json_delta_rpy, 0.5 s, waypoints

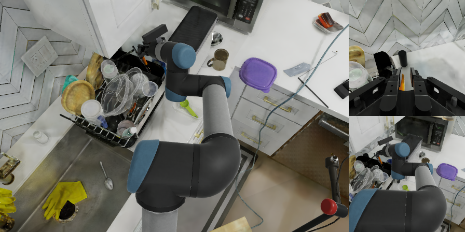R 875 -101 248, 79 30 -54, 34 -94 -2, 18. Camera 162 31 1048, 42 -15 -90, -35 -94 0

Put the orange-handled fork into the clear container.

{"arm": {"position": {"x": 26.7, "y": 12.6, "z": -19.3}, "rotation": {"roll": 0.1, "pitch": -0.1, "yaw": 0.0}}}
